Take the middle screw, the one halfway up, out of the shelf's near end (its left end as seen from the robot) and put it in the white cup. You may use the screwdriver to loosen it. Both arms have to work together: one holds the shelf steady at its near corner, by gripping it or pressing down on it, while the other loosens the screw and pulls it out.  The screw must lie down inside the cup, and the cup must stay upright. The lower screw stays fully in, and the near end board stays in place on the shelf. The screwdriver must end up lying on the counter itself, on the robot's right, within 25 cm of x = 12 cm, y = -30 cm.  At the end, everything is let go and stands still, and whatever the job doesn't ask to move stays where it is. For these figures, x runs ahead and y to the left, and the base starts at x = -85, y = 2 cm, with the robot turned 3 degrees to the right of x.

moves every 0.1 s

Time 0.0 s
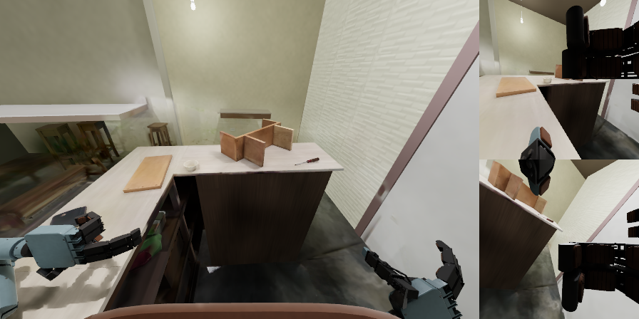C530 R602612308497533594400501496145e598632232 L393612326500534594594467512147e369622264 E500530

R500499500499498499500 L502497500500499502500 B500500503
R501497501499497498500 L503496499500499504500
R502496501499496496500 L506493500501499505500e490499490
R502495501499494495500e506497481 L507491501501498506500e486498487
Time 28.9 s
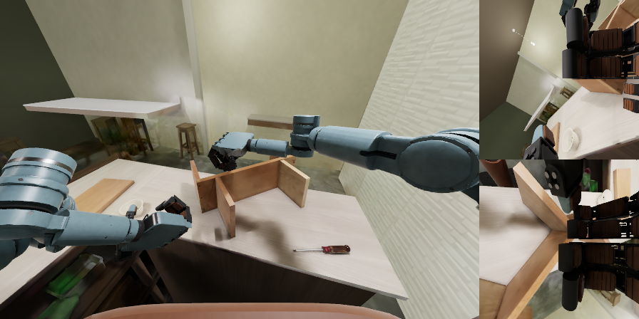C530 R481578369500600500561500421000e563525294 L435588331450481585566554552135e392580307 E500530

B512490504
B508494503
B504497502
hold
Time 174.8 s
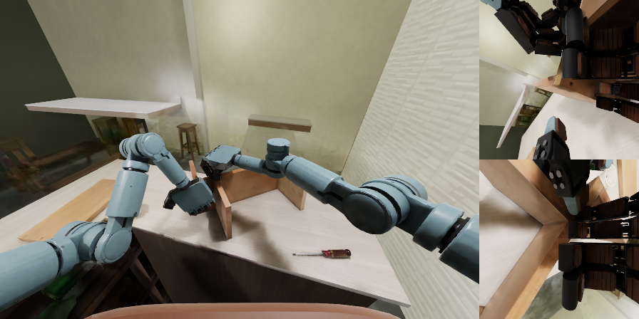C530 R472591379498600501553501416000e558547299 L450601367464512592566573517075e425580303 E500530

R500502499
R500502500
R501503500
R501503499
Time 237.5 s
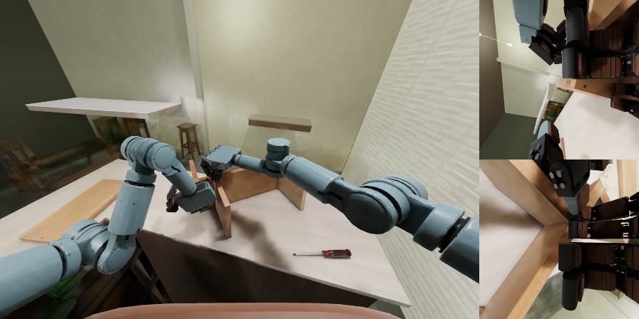C530 R472591379498600500553501415000e558547299 L450592366454483587549577541113e428584300 E500530

R500503499
R500502500
R501502500 L500501501
R501503500 L500502501
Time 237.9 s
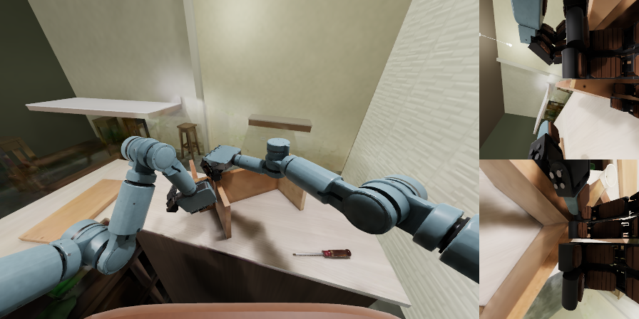C530 R472591379498600501554501416000e558547299 L450592366454483587549577541113e428584300 E500530

R500503499 L500502501
R501502499 L500502501
R501502499 L501502501500500500495
R500502500 L500502501499500500495
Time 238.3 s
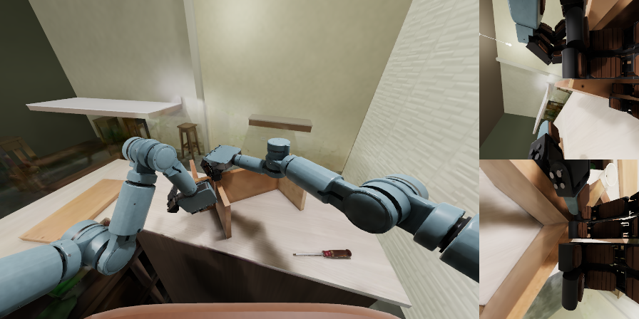C530 R472591380498600501553501415000e558547299 L450593366455483588549577540109e428584300 E500530

R500503500 L500502501
R501503499
R501502499 L500502501
R501502499 L500502501499500499500
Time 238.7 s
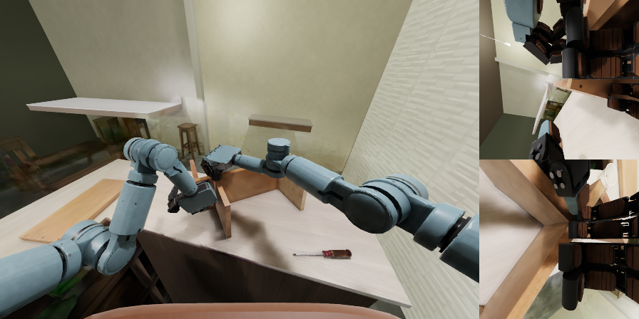C530 R473591380498600501553502415000e558547299 L450594366454484588549577540106e428584300 E500530

R500503499 L500502501499500499495
R500503500 L500502501499500500495
R501502500
R501502499
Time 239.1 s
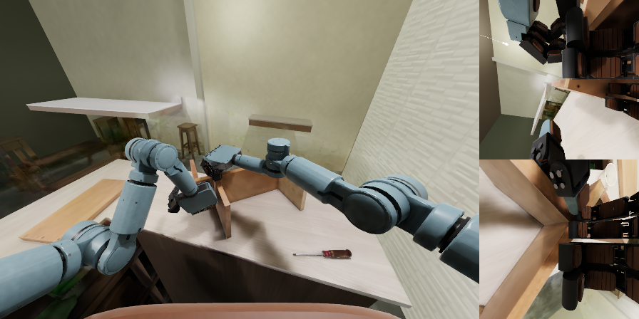C530 R473591380498600501553502415000e558547299 L451595366455486588550578538101e428584300 E500530

R501502499
R500503499
R500503500
R501503500
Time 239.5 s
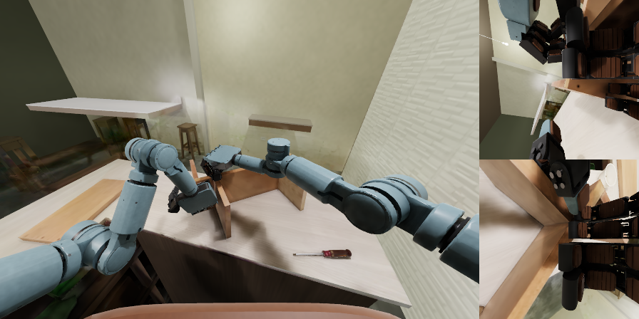C530 R472591380498600500553501415000e558547299 L451595366455486588550578538101e428584300 E500530

R501502499
R501502499
R500503500
R500503500
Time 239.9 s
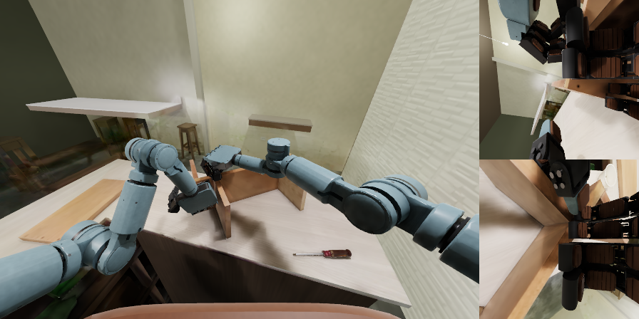C530 R472591380498600500553501415000e558547299 L451595366455486588550578538101e428584300 E500530

R501502500
R501502499
R501503499
R501503500
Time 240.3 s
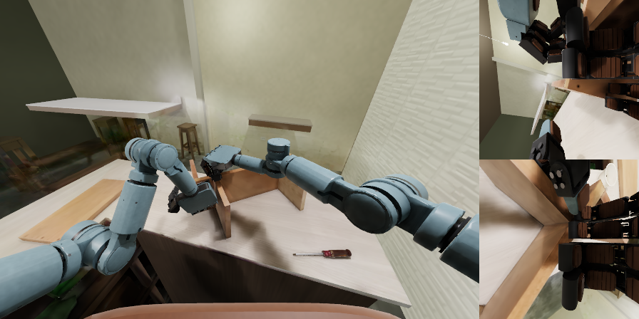C530 R472591380498600501553502415000e558547299 L450595366455486588550578538101e428584300 E500530

R500502499
R500502499
R501502500
R501503500 L500501500
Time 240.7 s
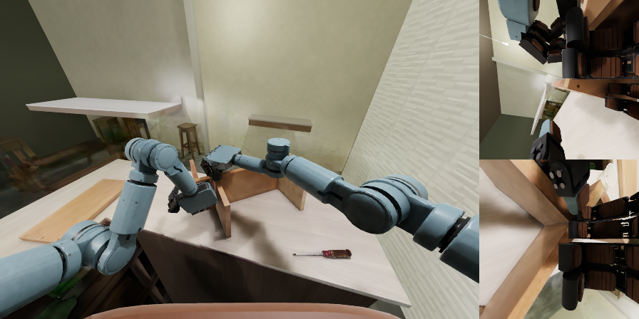C530 R472591380498600501553501415000e558547299 L451595366455486588550578538101e428584300 E500530

R500503499 L500501501499500499500
R501502499 L500501501498501499500
R501502500 L499502501497501499500
R500502500 L499501502497501499495
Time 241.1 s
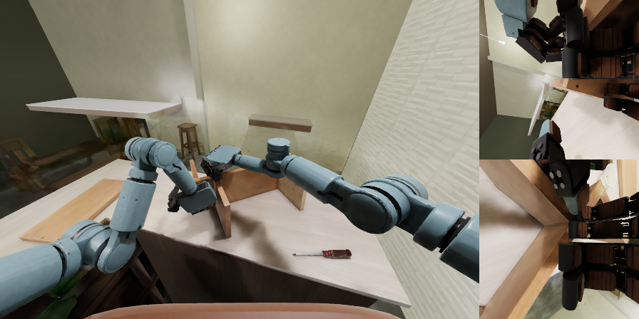C530 R472591380498600500553501415000e558547299 L450596367456489589551578535099e428583301 E500530

R500503499 L500500502497501499495
R501503499 L500500501
R501502499 L500501501498500499500
R501502500
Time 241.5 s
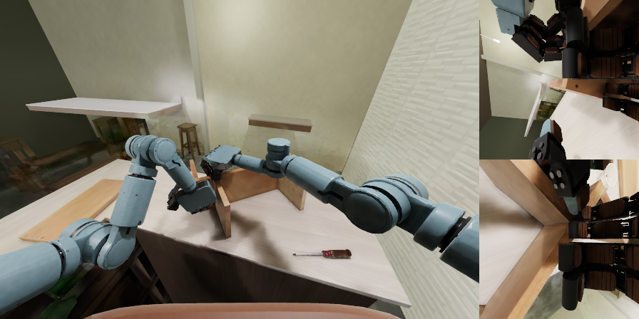C530 R472591379498600501553501415000e558546299 L450596368456493590552579532095e428581301 E500530

R500503500
R500503499
R501502499
R501502500
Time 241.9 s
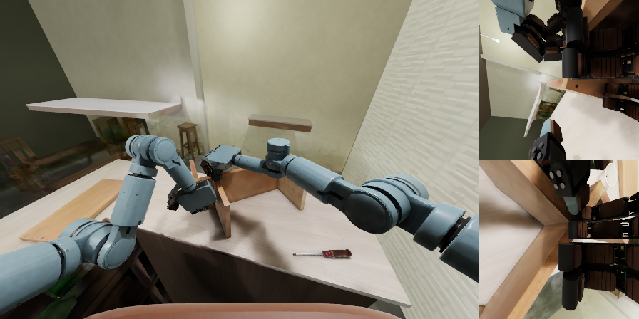C530 R472591379498600501553501415000e558547299 L450596368456493590552579532095e428581301 E500530

R501503500
R500503499
R500502499
R501502500 L499501501499500500500
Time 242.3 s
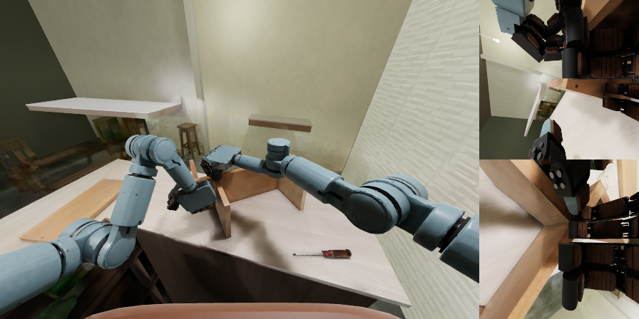C530 R472591379498600501553501415000e558547299 L450596368456494590553579531095e428581301 E500530

R501503500 L499501501498501500500
R501503500
R501502499 L500501501498500499495
R500502499 L500502502497500499495
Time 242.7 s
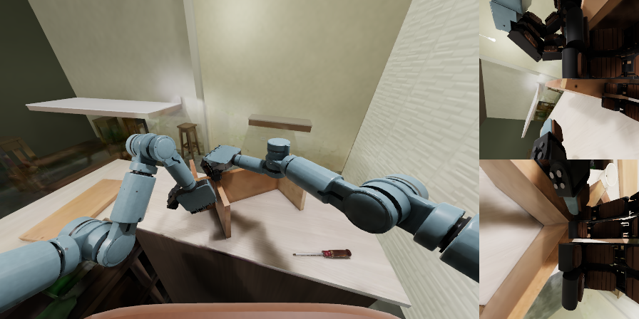C530 R472591379498600501553501415000e558547299 L450597368457497590553580528092e428580302 E500530

R500502500
R501503500 L499500501499501499500
R501503500 L499501501498501499500
R500502499 L499502502
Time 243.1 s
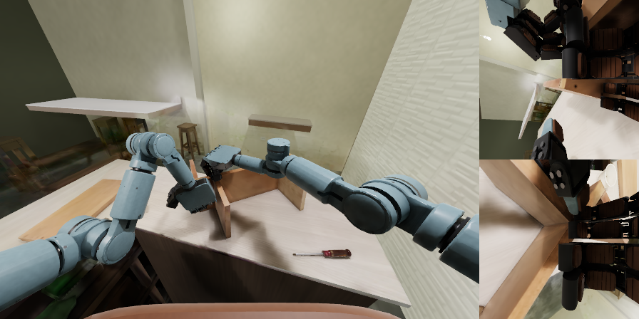C530 R472591379498600500553501415000e558547299 L450597368458500591555580526089e428578303 E500530

R500502499 L500502502498500499500
R501502500 L500501501497501499496
R501503500 L499501502497501499495
R501503499
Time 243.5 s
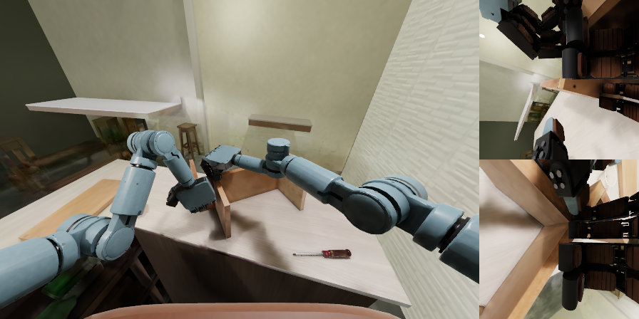C530 R472591379498600501553501415000e558547299 L450598369459504591556580522085e428577303 E500530

R500502499 Le505501498
R500502499 Le505501498
R501502500
R501503500
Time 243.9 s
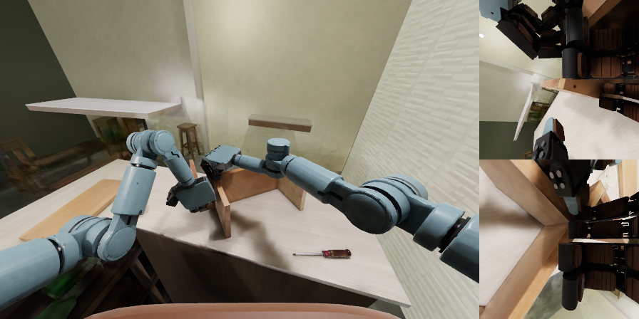C530 R472591379498600501553501415000e558547299 L450598369459504591556580522085e429577303 E500530

R501503500
R501502500
R500502499
R500502499
R501502500 L500500499
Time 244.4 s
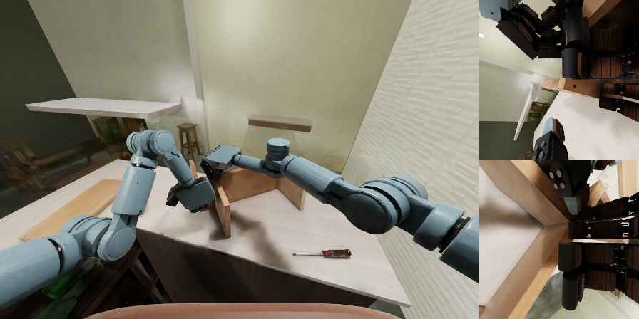C530 R472591379498600501553501415000e558547299 L450598369459504591556580522085e429577303 E500530

R501503500 L501501499
R501503499 L501501499
R500502499 L501500498
hold
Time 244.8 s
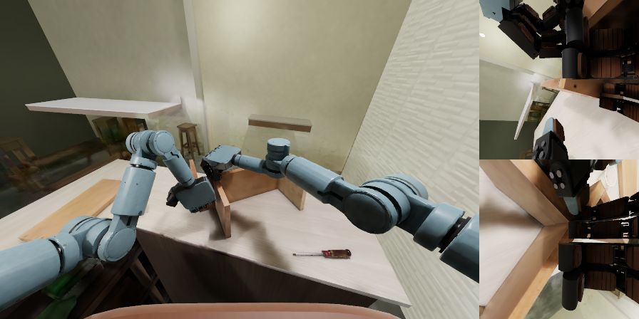C530 R472591379498600500553501415000e558547299 L450598369458504591556580523086e429577303 E500530

R501503500
R501502500
R500502499
R501503500
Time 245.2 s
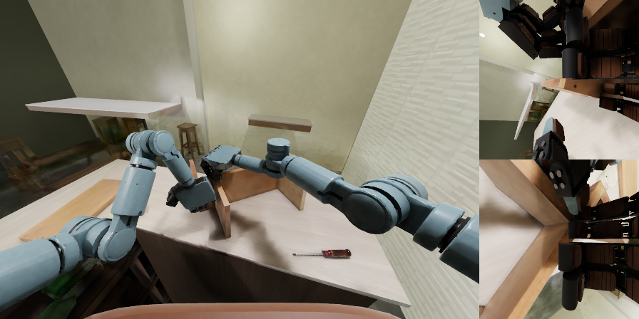C530 R472591379498600500553501415000e558547299 L450598369458504591556580523086e429577303 E500530

R501502500
R501502500
R501503499
R500503499
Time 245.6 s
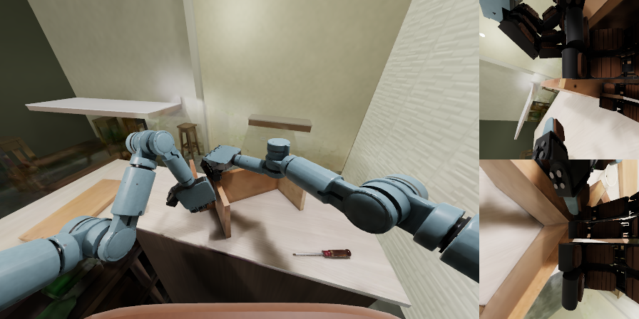C530 R472591379498600501553501415000e558547299 L450598369458504591556580523086e429577303 E500530

R500502500 L500500499
R501502500
R501503500
R501503499
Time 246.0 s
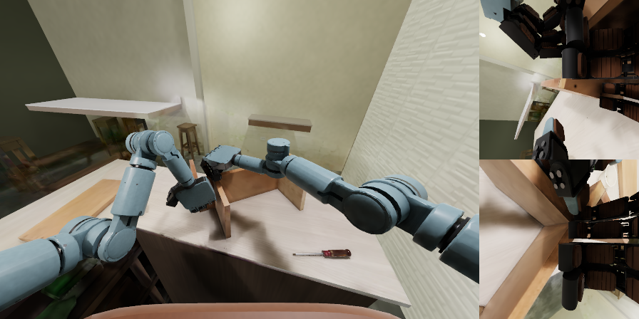C530 R472591379498600501553501415000e558547299 L450598369458504591556580523086e429577303 E500530

R501502499
R501502500
R500503500
R500502499
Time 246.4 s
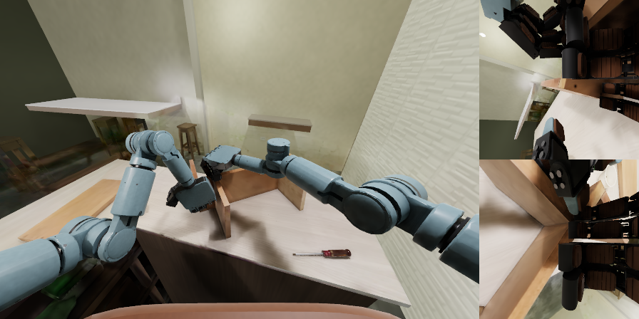C530 R472591379498600500553501416000e558547299 L450598369458504591556580523086e429577303 E500530

R501502499
R501503500
R500502500
R500502499
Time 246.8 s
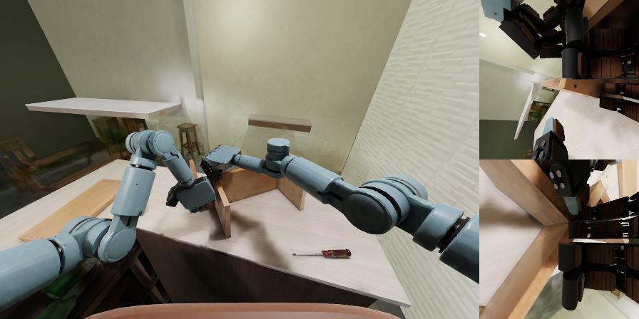C530 R472591379498600500553501416000e558547299 L450598369458504591556580523086e429577303 E500530

R501503499
R501502500
R500502500
R500503499
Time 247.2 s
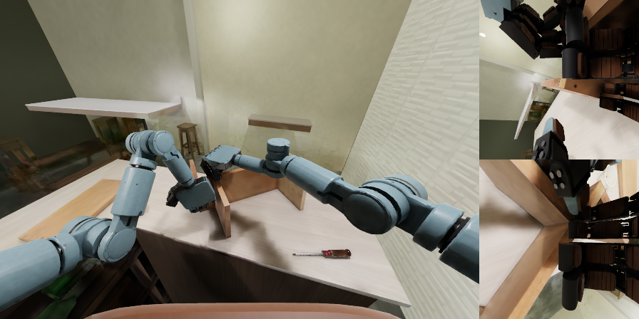C530 R472591379498600500553501416000e558547299 L450598369458504591556580523086e429577303 E500530

R501503499 L500501500
R501502500 L501501499
R501502500
R501502500
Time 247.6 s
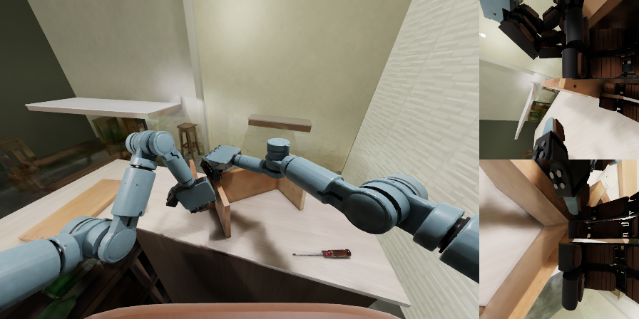C530 R472591379498600500553501415000e558547299 L450598369458503591556580523085e429577303 E500530

R500503500
R500503499
R501502499
R501502500
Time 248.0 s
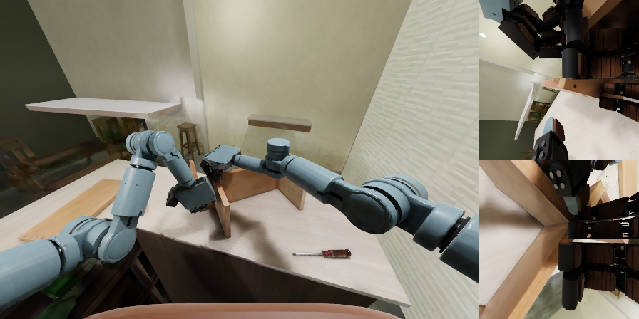C530 R472591379498600500553501415000e558547299 L450598369458503591556580523085e429578303 E500530

R500503500
R501503499
R501502499
R501502500
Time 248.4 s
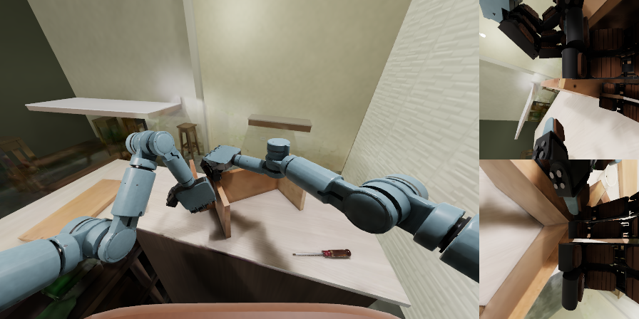C530 R472591379498600501553501415000e558547299 L450598369458503591556580523085e429578303 E500530

R501502500
R500502500
R500503499
R501503499
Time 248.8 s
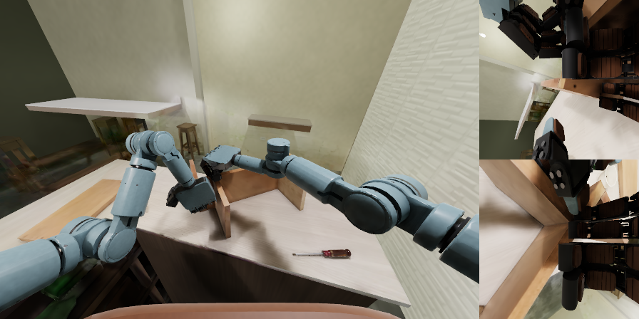C530 R472591379498600501553501416000e558547299 L450598369458503591556580523085e429578303 E500530

R501502500
R501502500
R500503500
R500503500
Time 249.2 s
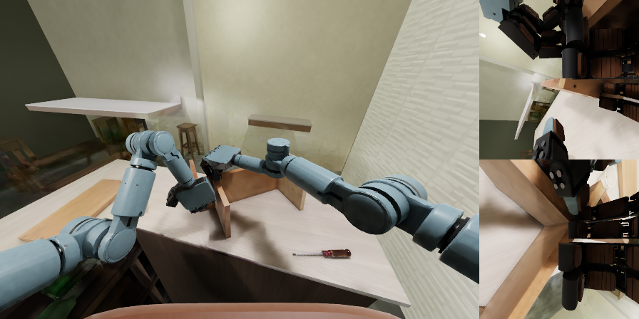C530 R472591379498600500554501416000e558547299 L450598369458503591556580523085e429578303 E500530

R501502499
R501502499
R501502499
R501502500
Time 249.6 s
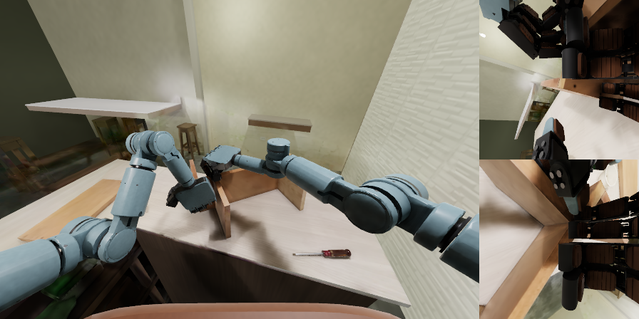C530 R472591379498600501553501415000e558546299 L450598369458503591556580523085e429578303 E500530

R500503500
R500503499
R501502499
R501502500
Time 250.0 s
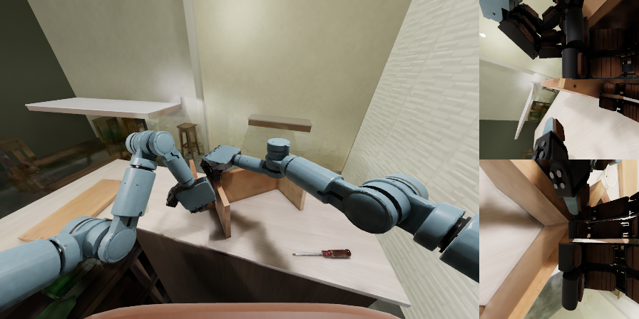C530 R472591379498600500553501415000e558547299 L450598369458503591556580523085e429578303 E500530

R500502500
R500503500
R501503499
R501503499
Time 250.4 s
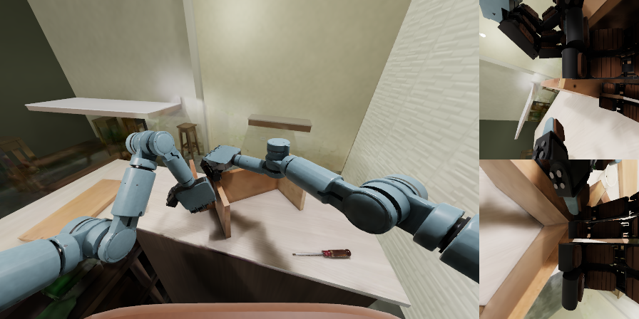C530 R472591379498600501553502416000e558547299 L450598369458503591556580523085e429578303 E500530

R501502500
R501502500
R500502500
R501502500
